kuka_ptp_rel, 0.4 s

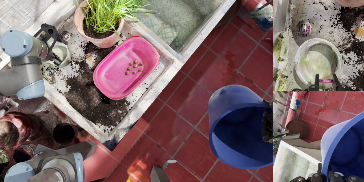R joints -67 -70 -101 -73 79 110, 482 -294 433, 46 0 -89, -89 -1 -46, 12. L joints -60 -87 -127 -42 92 46, 462 432 126, 18 15 -97, -26 -95 -19, 25. Camera 319 1 960, 15 6 -99, 36 -93 0

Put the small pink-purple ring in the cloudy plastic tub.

R: GRIP(0.0)
L: PTP_REL {A1 -0.17, A2 -0.13, A3 0.13, A4 -0.05, A5 0.01, A6 -0.17}
L: GRIP(14.3)
